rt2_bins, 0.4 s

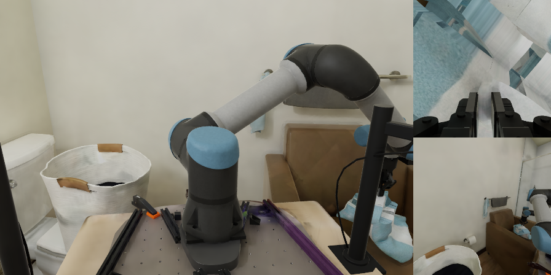R 331 -715 -118, 1 0 -100, -100 9 -1, 10. Camera -628 93 450, 94 -12 -31, -12 -99 0

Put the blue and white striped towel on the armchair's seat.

0 128 156 108 128 128 128 254
